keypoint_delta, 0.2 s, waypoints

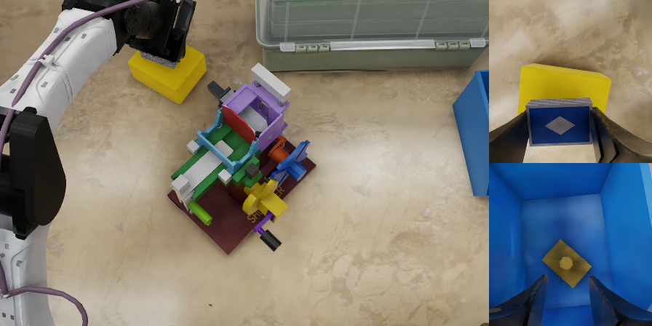R 444 773 331, 3 61 79, 100 1 -5, 46. L -151 759 533, 22 81 54, 92 0 -39, 64. Camera 849, -1 93 38, 100 1 0

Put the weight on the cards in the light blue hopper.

R500500500505500500496500500 L500495499463497520538497488
